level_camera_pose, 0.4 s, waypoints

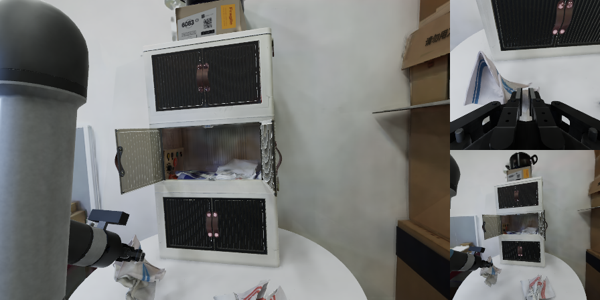R -256 318 572, 26 59 76, 95 0 -32, 9. Camera 487, 0 8 100, 100 5 0
R436579393526559576595500468009

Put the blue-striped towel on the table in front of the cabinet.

R432597388524566572595500468000
